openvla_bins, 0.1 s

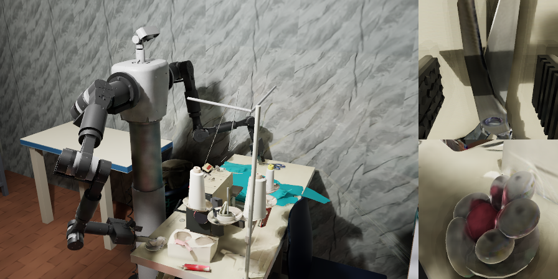R -280 397 1564, 81 25 54, 46 30 -83, 79. L 341 142 2420, 31 93 18, 43 -31 85, 42. Camera 984, 0 -94 -34

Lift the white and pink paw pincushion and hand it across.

136 134 133 128 127 127 255 128 128 128 128 128 128 134
